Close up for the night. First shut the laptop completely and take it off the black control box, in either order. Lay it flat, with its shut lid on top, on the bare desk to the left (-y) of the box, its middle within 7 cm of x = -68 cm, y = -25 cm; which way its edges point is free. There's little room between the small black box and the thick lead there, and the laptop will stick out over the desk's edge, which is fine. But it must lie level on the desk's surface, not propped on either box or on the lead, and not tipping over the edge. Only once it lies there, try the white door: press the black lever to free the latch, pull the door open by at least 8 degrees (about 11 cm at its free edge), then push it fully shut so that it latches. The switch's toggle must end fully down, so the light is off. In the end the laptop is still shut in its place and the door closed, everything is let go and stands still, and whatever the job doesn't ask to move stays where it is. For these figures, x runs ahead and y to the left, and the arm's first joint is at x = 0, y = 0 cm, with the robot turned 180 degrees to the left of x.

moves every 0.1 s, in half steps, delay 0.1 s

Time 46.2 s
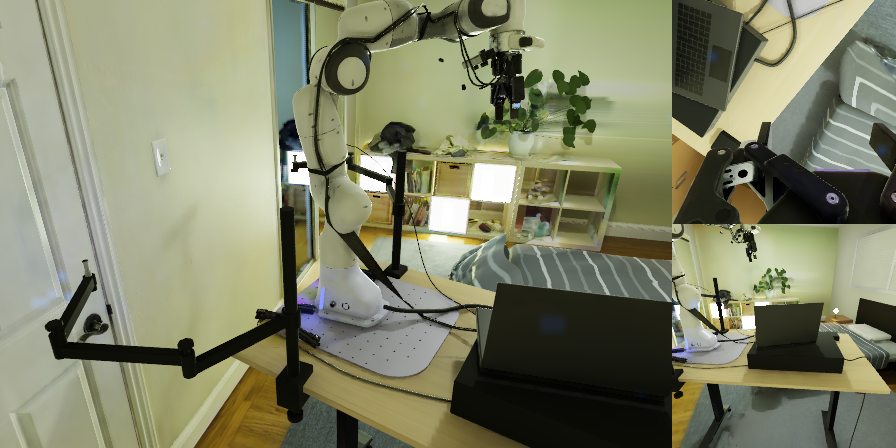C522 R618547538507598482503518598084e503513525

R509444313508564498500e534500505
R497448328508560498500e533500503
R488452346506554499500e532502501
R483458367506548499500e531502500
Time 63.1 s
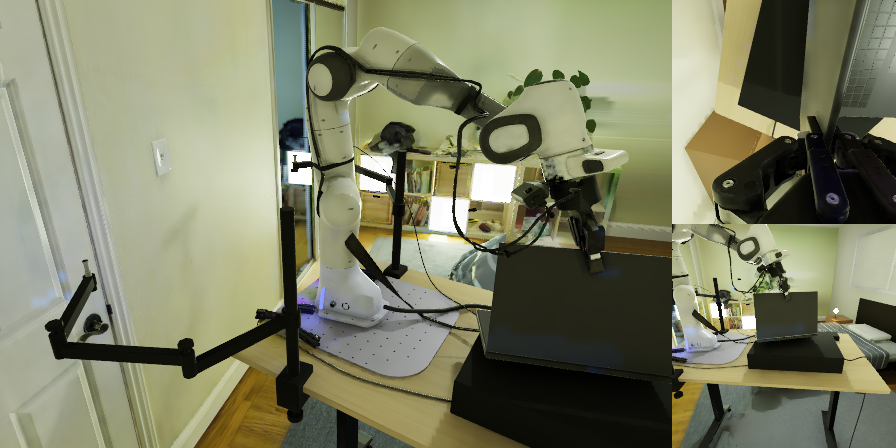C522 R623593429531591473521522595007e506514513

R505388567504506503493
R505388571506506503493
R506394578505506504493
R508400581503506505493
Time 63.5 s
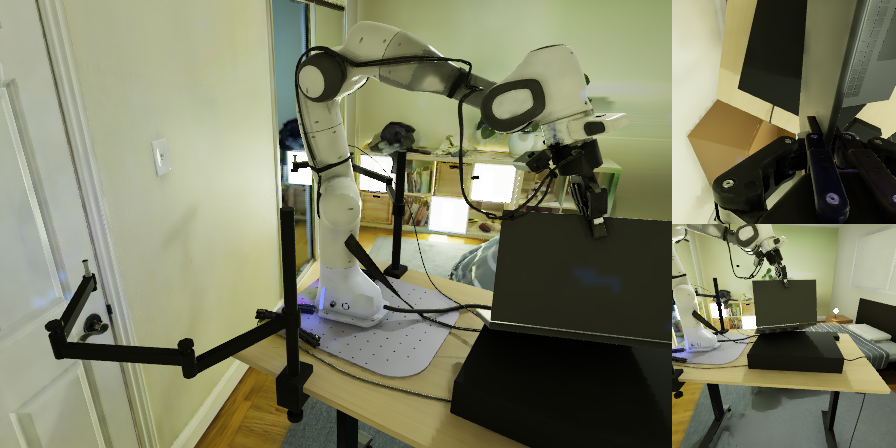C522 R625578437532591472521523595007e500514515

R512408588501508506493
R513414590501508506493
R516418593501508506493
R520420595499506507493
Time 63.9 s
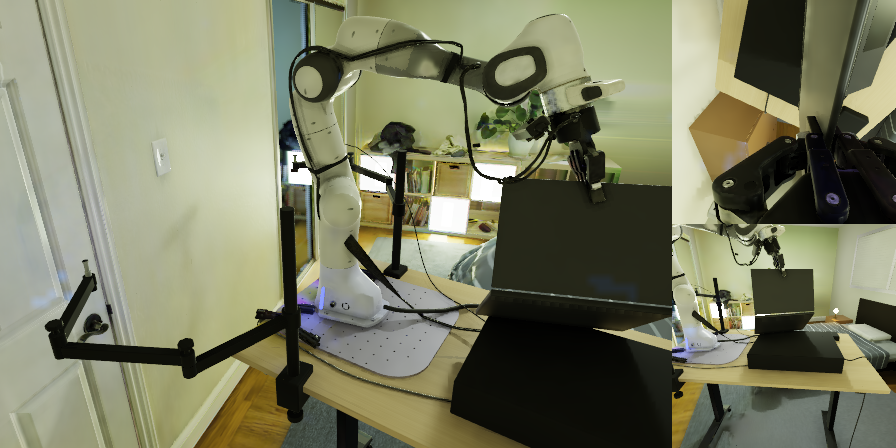C522 R627566449531590470521525595007e497514516

R523426589499506507493
R525432584499506507493
R518448556500506504493
R512458532502506504493
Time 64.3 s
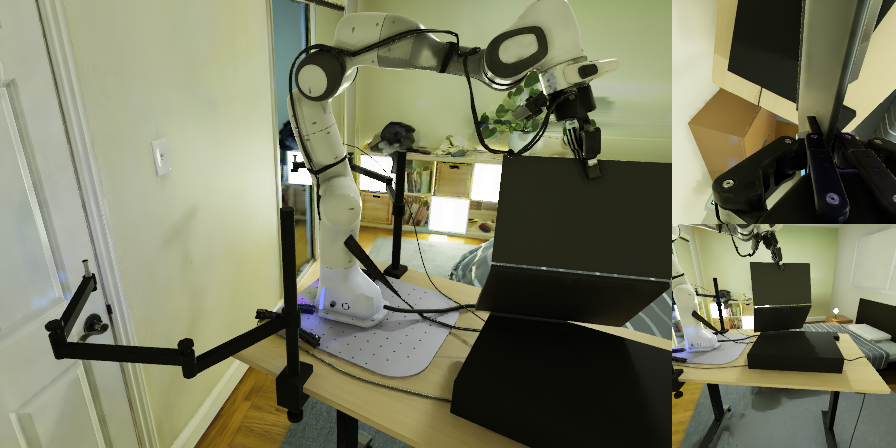C522 R630560461530590468520526594007e497514518

R507466514502506504493
R503470505502506504493
R502472504500506504493
R502472504502506504493
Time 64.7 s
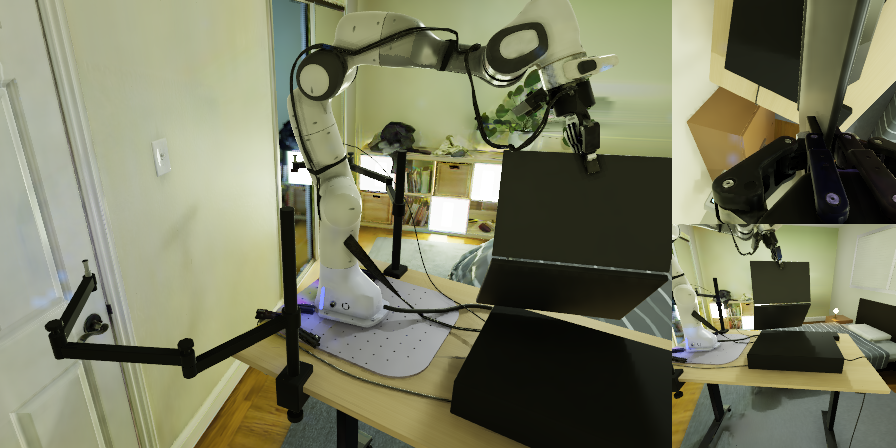C522 R631559462530590468521526594007e497514518

R505474504502506504493
R506478503
R507484501
R506490499
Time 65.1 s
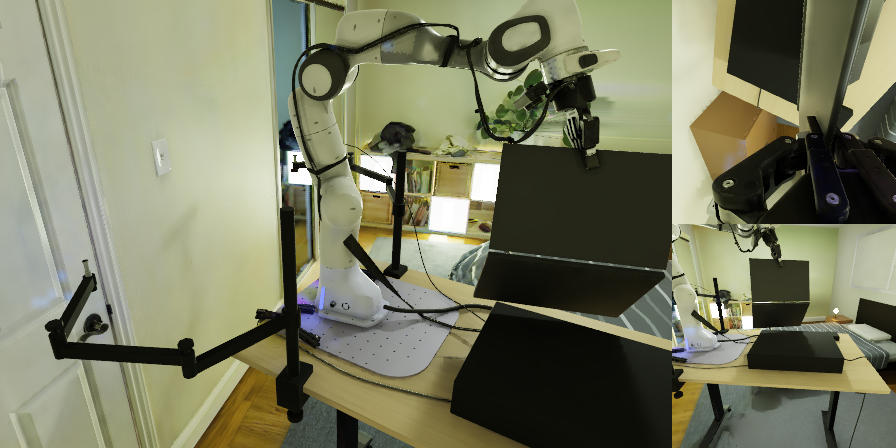C522 R631556463528591468523526594007e498514518

R504498498
hold
R497504499
R496504502
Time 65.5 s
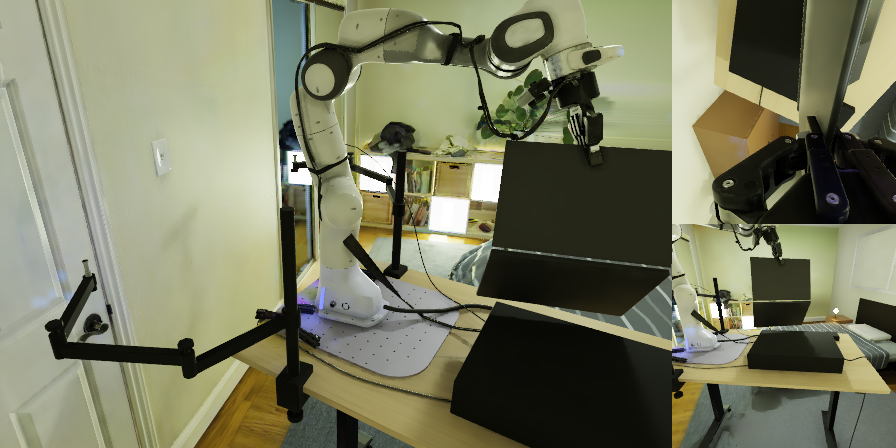C522 R632555462527591468523526594007e500514518

R497502504
R497502504
R498502505
R498502505
R498502505
R498502505
R521500514500504500493
R544500524500510500493
R571500533500516500493
R593498537500522500493
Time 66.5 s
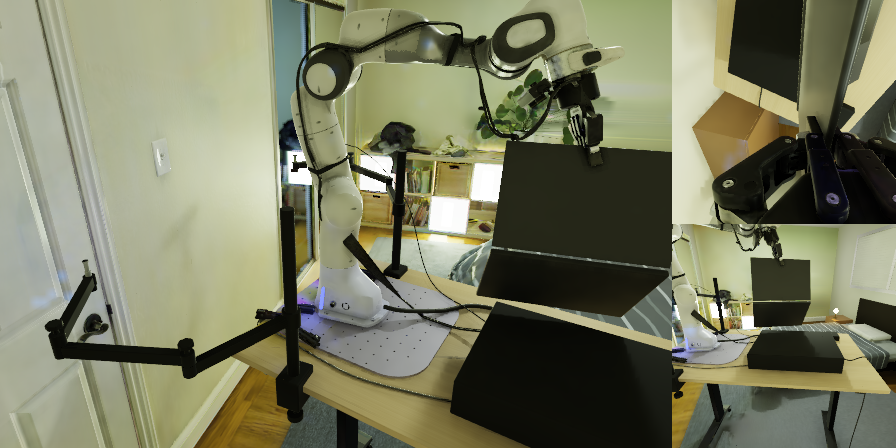C522 R634556465527591468525526593007e503514518

R604496536500524500493
R610496534500526500493
R609494529498526501493
R608494525498528501493
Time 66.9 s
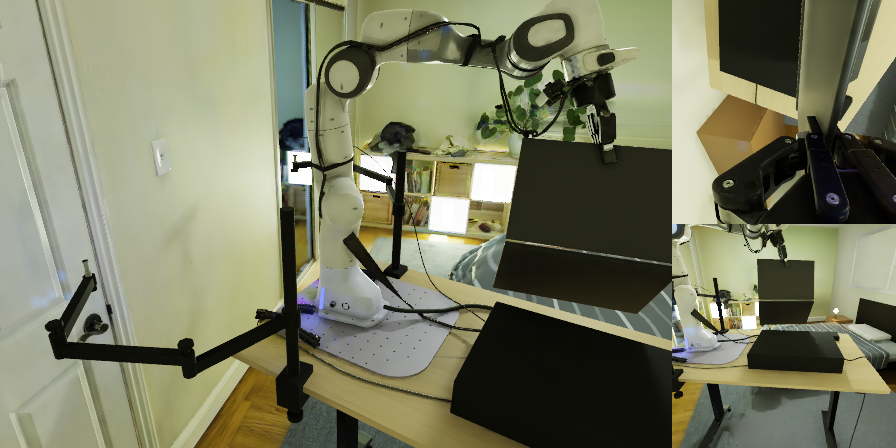C522 R647556472524591466535524591007e515515521

R580494511497522504493
R578504512497520504493
R576512512497520504493
R573518514497520504493
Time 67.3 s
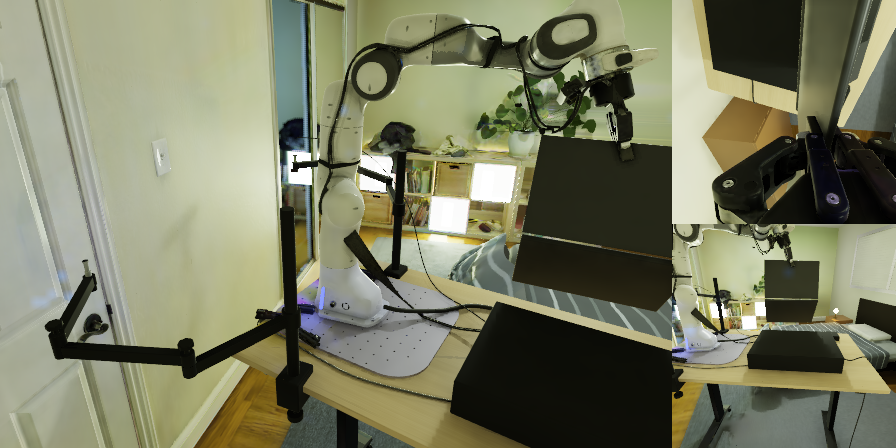C522 R659556478521591464542525587007e529517524

R575532522496518502493
R575544527498514501493
R563544522498512501493
R557552520498510501493
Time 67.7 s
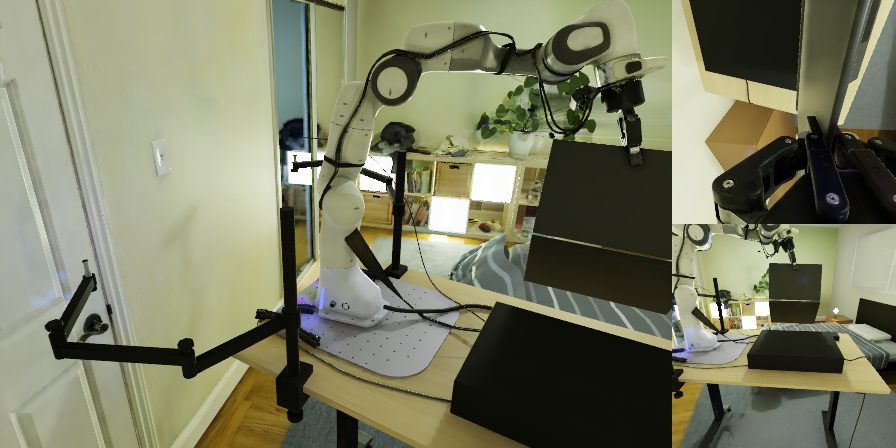C522 R669562485519591463546525585007e539521526

R552556518496510502493
R546550510496510502493
R549556513497508499493
R552558514497508499493
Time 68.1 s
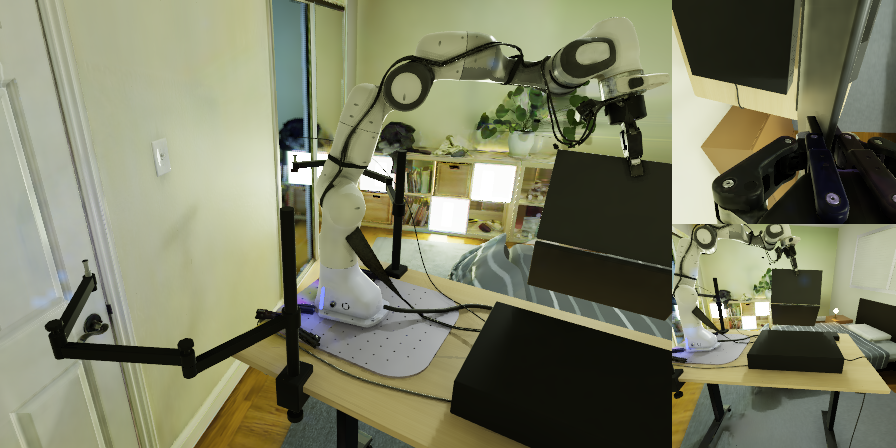C522 R676570491517591463547526584007e546525529

R548554511497508499493
R546564506496506497493
R541574501496506497493
R529558487496506497493
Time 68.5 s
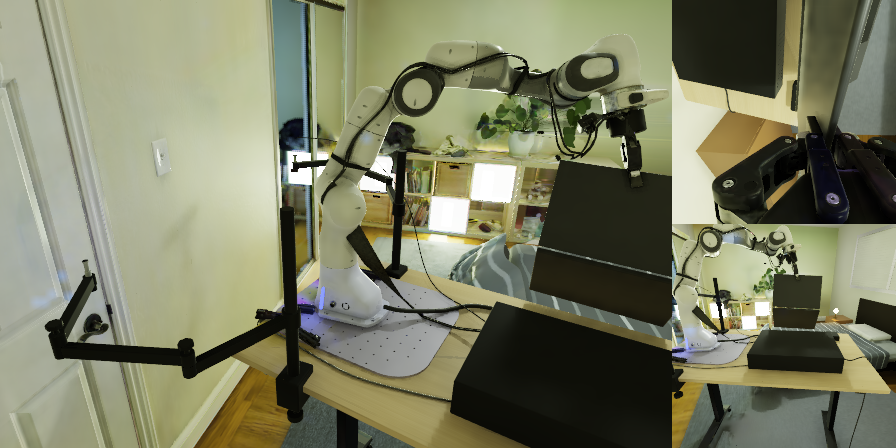C522 R682579498516591463548526584007e551529531

R515566477499506498493
R503572467
R484576447
R469582431503504496493
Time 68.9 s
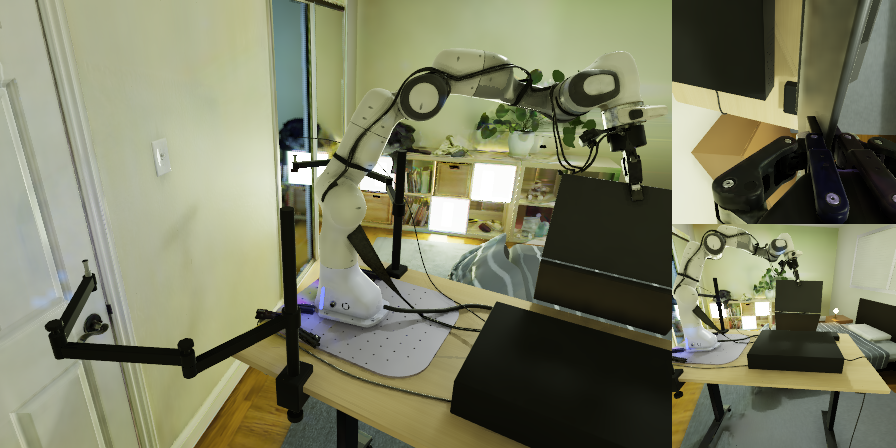C522 R685589499517591462549525584007e554531532

R456580415504506495493
R443576403506506495493
R433572404509506495493
R425574411510504497493
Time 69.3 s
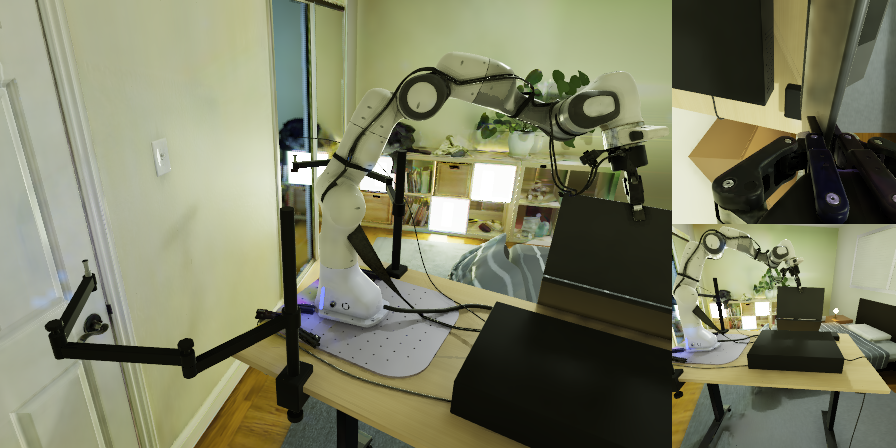C522 R685599491520591464551521584007e552530530

R419584409508502498493
R417598405507502501493
R425592420505502504493
R426606421505502506493
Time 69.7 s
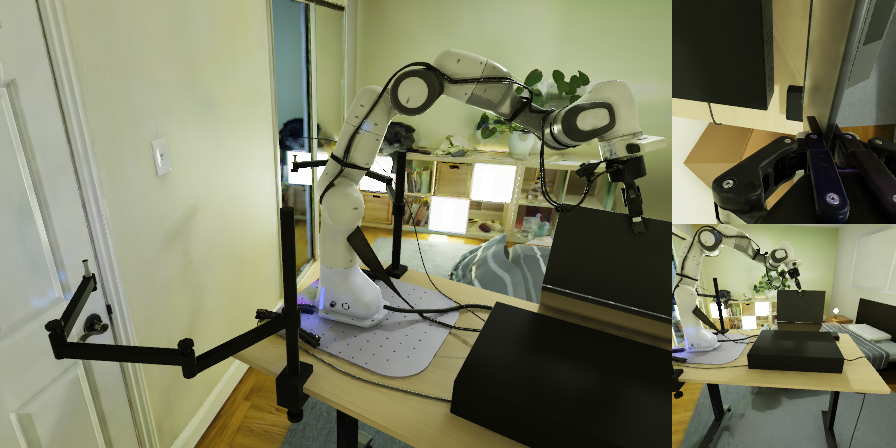C522 R681603485525592469552515584007e548527527

R427618423505502506493
R434608433505502506493
R433618436505502506493
R435622439507502505493
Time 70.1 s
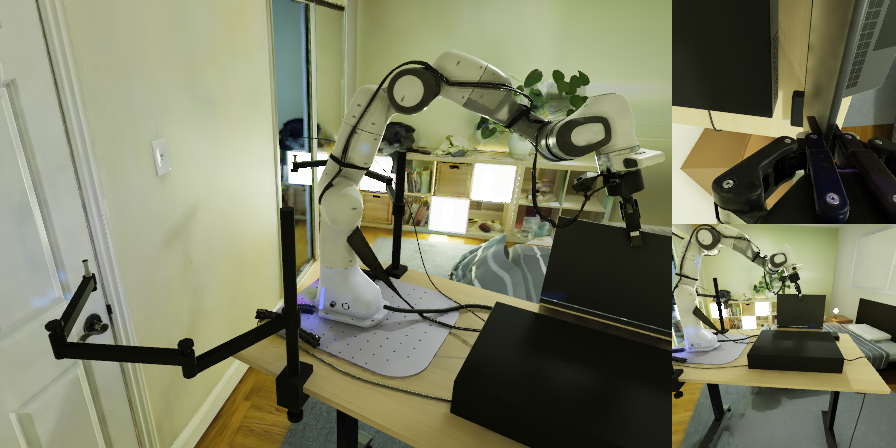C522 R678609480526592470551513585007e547526525

R437626443507504505493
R438628446507504505493
R442612453505504506493
R448610460505504506493
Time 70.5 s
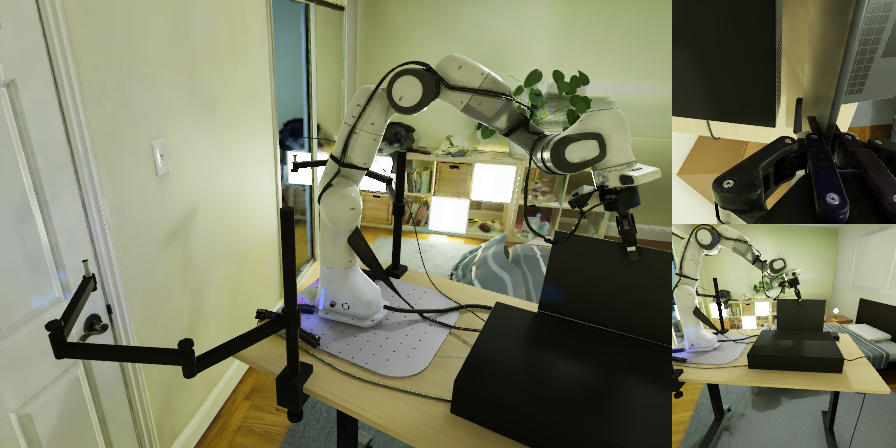C522 R676617476528592473551510585007e547526524

R449606463506504508493
R452604464506504508493
R453602466506504508493
R455582469505504509493
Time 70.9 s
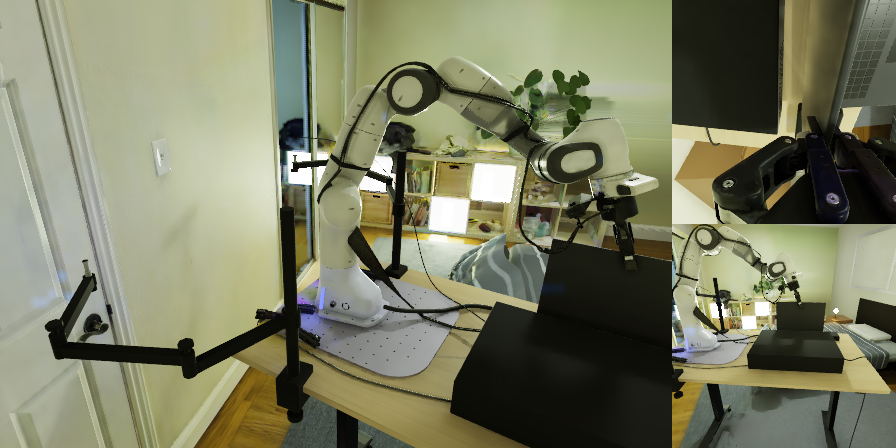C522 R674621474528592474551509586007e547526523

R457560473504504507493
R459554474504504507493
R459554474504504507493
R459554474504504507493
R459554474504504507493
R459554474504504507493
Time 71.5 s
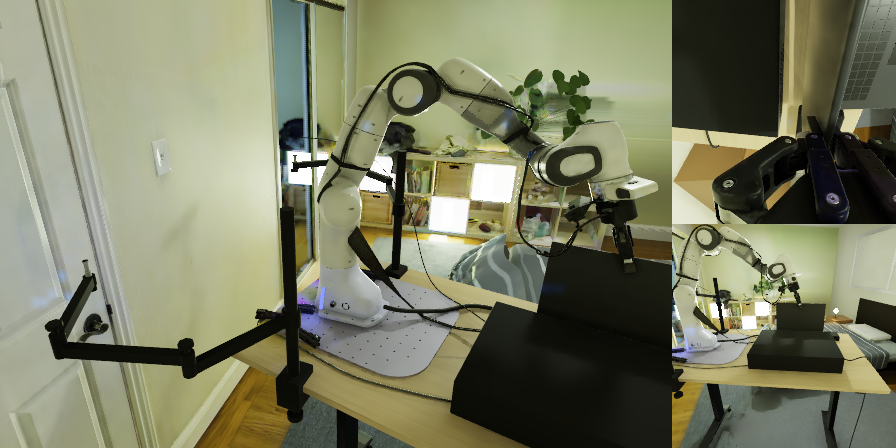C522 R674622474528592474551508586007e548527523

R460554475504504507493
R462548479502504508493
R466538486500502509493
R473526496500500509492
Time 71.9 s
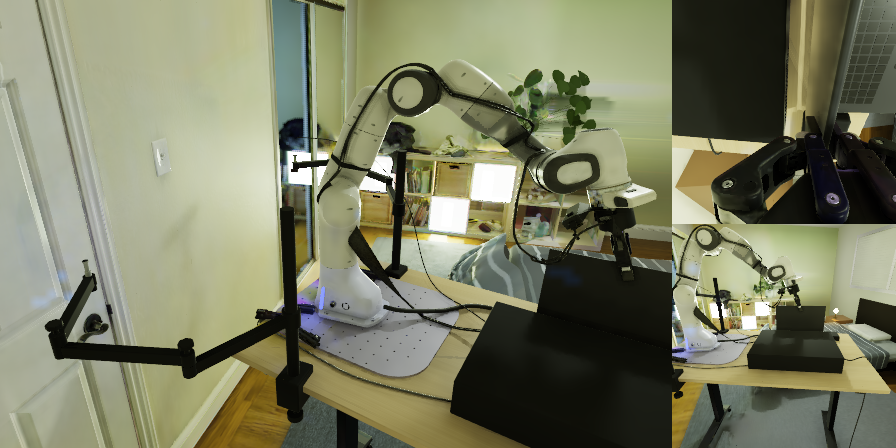C522 R671627470528593475553507585009e548527522

R481512503501500506491
R482510505501500506491
R482510505501500506491
R482510505501500506491
R482510505501500506491
R482510505501500506491
R482510505501500506491
R482510505501500506491
R482510505501500506491
R482510505501500506491
R482510505501500506491
R498512526504500507540
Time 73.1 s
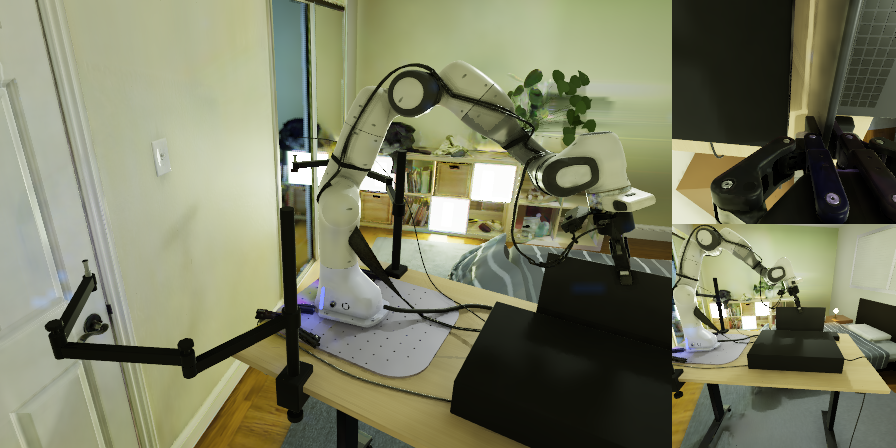C522 R671627470527593475552508585009e548527522

R511514548508500507540
R527516574512498510540
R561504592514498502540
R571496581513498495540
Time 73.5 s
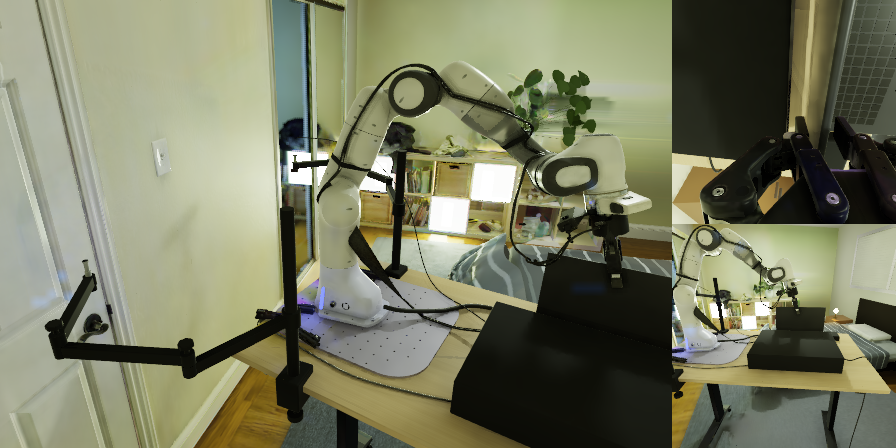C522 R668631476521595478551508586036e549527522

R586494579512500494540
R594500586512500494539
R590498578511500494529
R594506586510500493521
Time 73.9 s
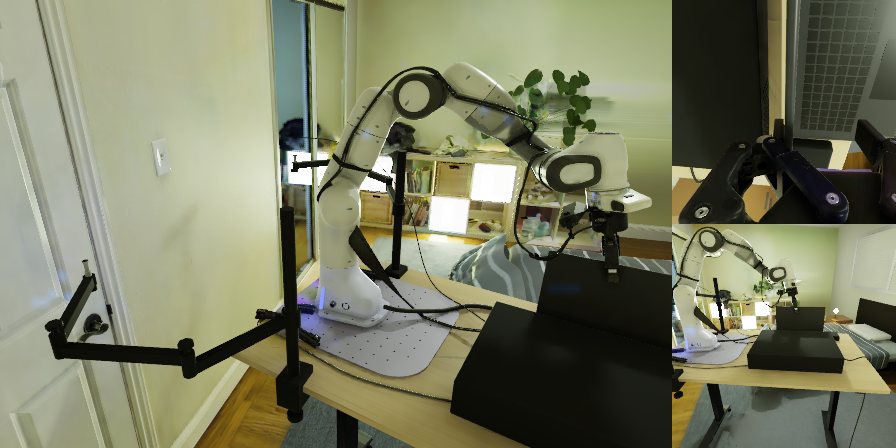C522 R673632484519597483550505586072e552529524

R598512594507500492511
R600514597507502492500
R601526603506502490500
R601540603506504490500
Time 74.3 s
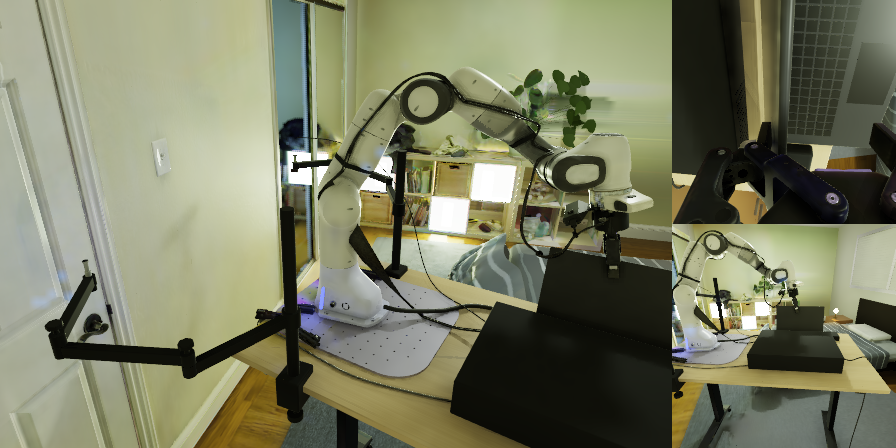C522 R678635493518597485548504587084e556533526

R598552603504506491500
R589544585504506491500
R583554579503506489500
R581562575505506488500
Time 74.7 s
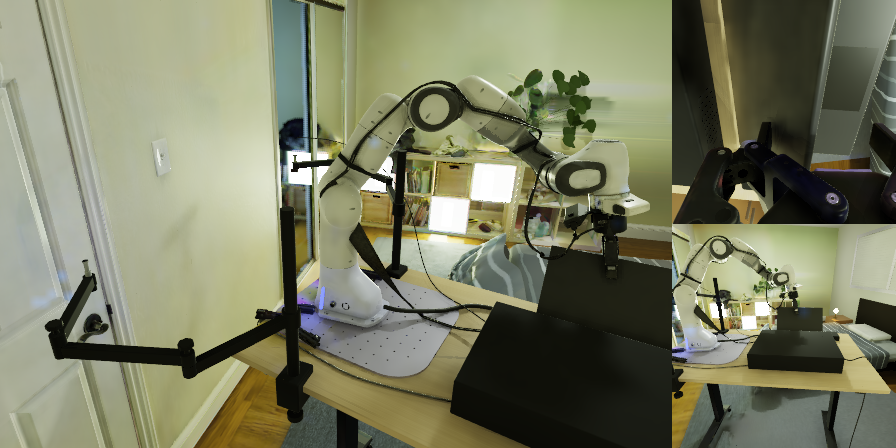C522 R684642503518597485548504588084e562538529

R582572577505506488500
R578560568504506487500
R579568565504506487500
R578574563504506487500
